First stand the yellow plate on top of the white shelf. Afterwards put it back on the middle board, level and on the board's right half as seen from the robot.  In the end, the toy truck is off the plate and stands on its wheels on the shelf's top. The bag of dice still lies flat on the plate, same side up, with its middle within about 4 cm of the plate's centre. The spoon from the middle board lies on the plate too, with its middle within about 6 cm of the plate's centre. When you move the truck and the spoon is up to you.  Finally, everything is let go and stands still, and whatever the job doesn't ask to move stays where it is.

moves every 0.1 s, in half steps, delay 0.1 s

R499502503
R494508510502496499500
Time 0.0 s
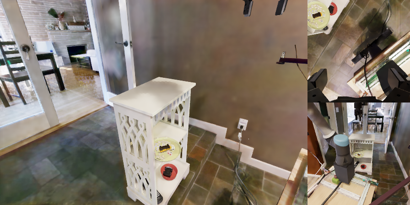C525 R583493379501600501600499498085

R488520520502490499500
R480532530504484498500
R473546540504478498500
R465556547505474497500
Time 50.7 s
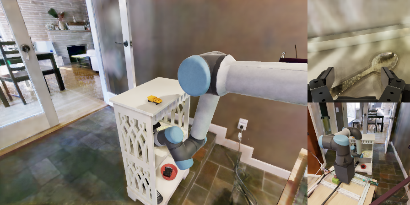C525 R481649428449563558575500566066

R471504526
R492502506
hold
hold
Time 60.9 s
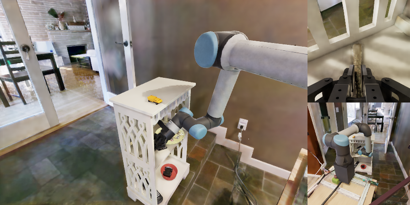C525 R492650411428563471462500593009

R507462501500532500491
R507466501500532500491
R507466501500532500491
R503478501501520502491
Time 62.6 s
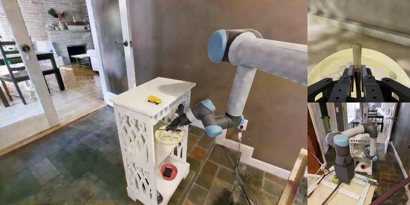C525 R518640447424562519524500597009

R502506499
R502506499
R501506497
R501506497
R502504499
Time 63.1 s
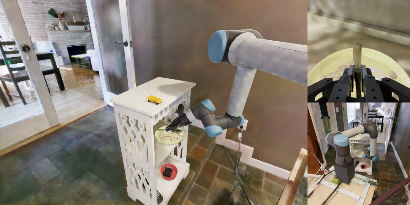C525 R518640447424562519524500597009

hold
hold
R500502500
R500504500
R500506500
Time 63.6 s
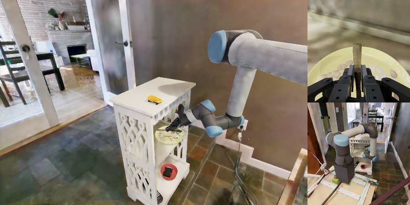C525 R518641447424563518524500597009

R500504500
R500504500
R500504500
R500506500
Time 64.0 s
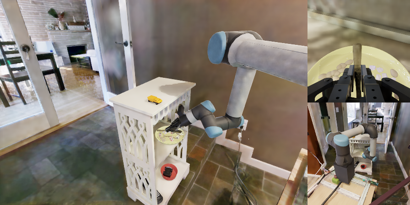C525 R518642447424563518524500597009

R500506500
R500506500
R500506500
R500506500
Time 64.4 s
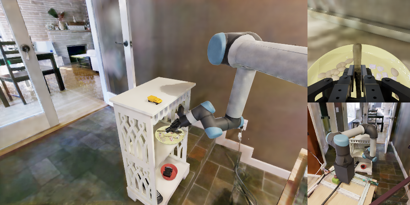C525 R518643447424563518524500597009

R500504500
R500504500
R500504500
R500506500
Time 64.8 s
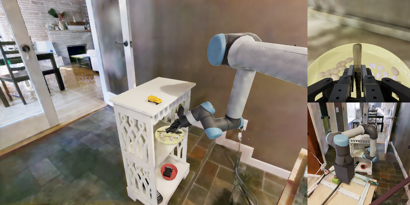C525 R518644447424563518524500597009

R500506500
R500506500
R500506500
R500506500
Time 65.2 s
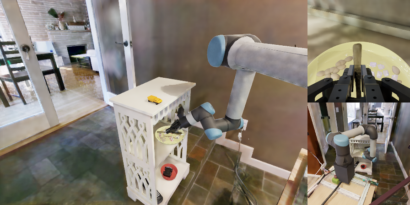C525 R518645447424563518524500597009

R500506500
R500504500
R500504500
R500504500
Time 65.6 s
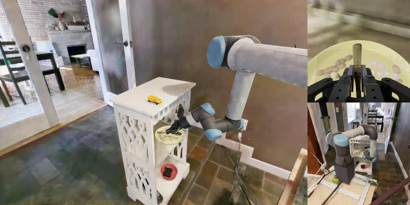C525 R518646447424563518524500597009

R500506500
hold
hold
hold
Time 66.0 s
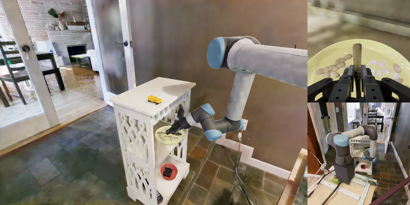C525 R518646447424563518524500597009

hold
R500500500502500499517
R500500500500500500517
R500500500500500500517
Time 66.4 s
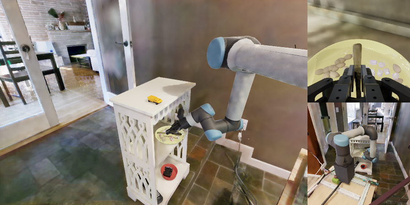C525 R518646447424563519524500597015

R500500500500500500507
R510474497
R520450495
R516454496
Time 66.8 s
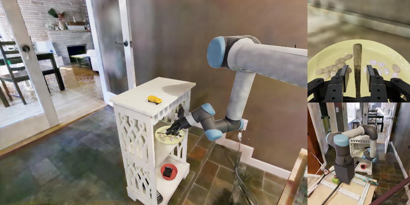C525 R519644446424563519524500597026

R505476502
R499494503
R499494503
R499496503
R499496503
hold
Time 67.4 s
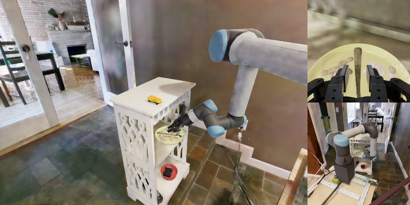C525 R520640446424563519524500597026

hold
R506500495499504498500
R521504485499512498500
R546504470498522496500
R568502457498532496500
R582496445498538496500
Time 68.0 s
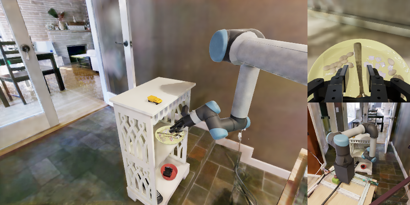C525 R525640443427564525533500595026

R588486440500542500500
R587478438500544500500
R580474442499540503500
R563474452499534503500
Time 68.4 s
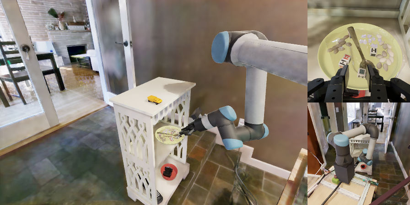C525 R540636433436563543556499583026

R542484468499522503500
R521496483500510500500
R507504492
R504506496
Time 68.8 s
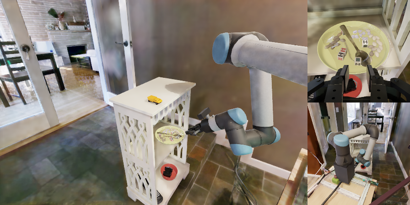C525 R547632428441562551566500575026

R504506496
R503506496
R502506495
R501504497
R501502497
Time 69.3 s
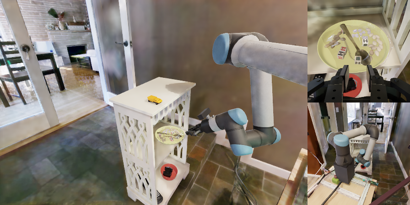C525 R547633428441563551566500576026

hold
hold
hold
hold
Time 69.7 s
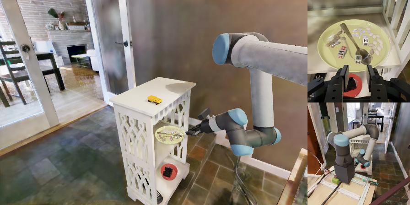C525 R547633428441563551566500575026

hold
hold
hold
hold
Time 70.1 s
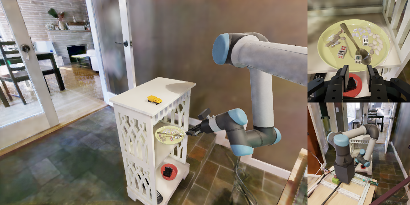C525 R547633428441563551566500575026

hold
hold
hold
hold
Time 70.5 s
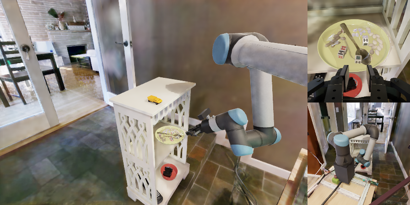C525 R547633428441563551566500575026

done
